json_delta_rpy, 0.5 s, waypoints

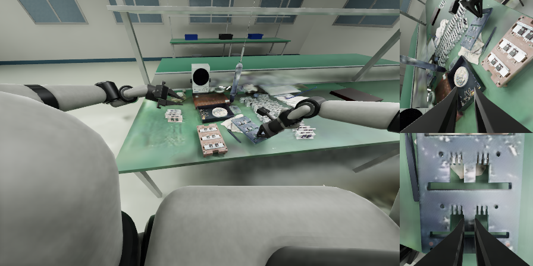R 465 -256 48, 34 23 -91, 45 -89 -6, 12. L 495 140 224, 19 -89 -42, -61 23 -76, 20. Base. Camera 62 59 475, 70 0 -72, 0 -100 0

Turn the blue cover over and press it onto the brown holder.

{"right": {"position": {"x": -7.2, "y": 75.0, "z": 58.2}, "rotation": {"roll": 30.3, "pitch": 13.4, "yaw": -3.1}, "grip": 0.00}, "left": {"position": {"x": 1.2, "y": -18.0, "z": -6.7}, "rotation": {"roll": -3.8, "pitch": -12.1, "yaw": -4.8}}}
